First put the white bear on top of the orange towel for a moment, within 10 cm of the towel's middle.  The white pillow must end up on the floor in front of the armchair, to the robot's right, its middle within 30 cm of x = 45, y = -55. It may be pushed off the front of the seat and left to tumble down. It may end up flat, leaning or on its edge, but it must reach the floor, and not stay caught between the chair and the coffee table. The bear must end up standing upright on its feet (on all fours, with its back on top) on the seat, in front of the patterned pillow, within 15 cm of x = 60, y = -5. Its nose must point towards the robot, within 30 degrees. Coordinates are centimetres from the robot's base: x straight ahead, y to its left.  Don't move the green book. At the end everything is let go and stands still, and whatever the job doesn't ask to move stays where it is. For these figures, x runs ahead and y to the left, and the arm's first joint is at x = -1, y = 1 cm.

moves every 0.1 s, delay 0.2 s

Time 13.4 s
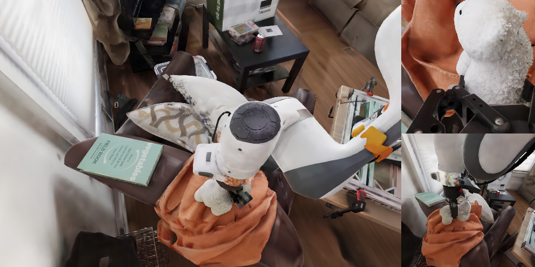C559 R517656292497600500560501420074e621546338

R497511499
R497510500500501501515
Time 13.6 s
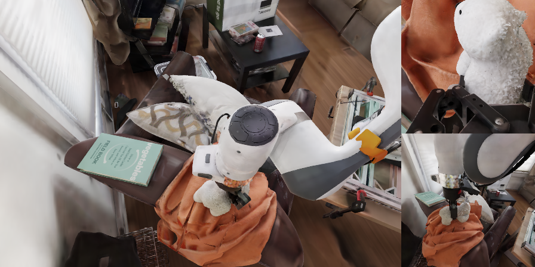C559 R516658291497600499560502420074e620547338

R497510500500501501515
R497510500500501501515
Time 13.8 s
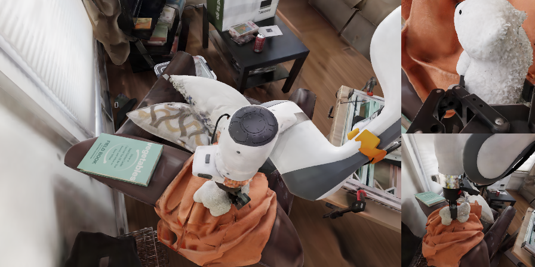C559 R516659291497600499560502420074e620547338

R497509499500501501508
R497506499
